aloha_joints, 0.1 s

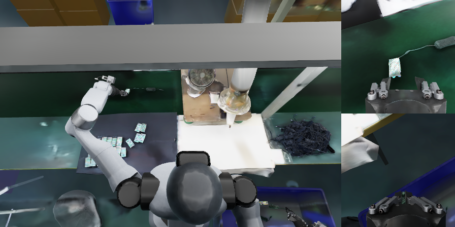R joints -140 79 94 91 44 -25 -52, -92 -630 749, 54 -16 -83, -51 -85 -16, 8. L joints 134 49 -57 -56 -111 24 23, 706 405 833, 48 -19 -86, -36 -93 1, 56. Camera -37 57 1927, 45 0 -89, -2 -100 -1
[2.335, 0.853, -0.995, -0.971, -1.934, 0.417, 0.400, 0.62, -2.450, 1.380, 1.636, 1.591, 0.775, -0.432, -0.911, 0.09]

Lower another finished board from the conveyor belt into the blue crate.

[2.380, 0.881, -1.003, -0.897, -1.963, 0.452, 0.396, 0.63, -2.364, 1.380, 1.517, 1.506, 0.793, -0.415, -0.816, 0.00]
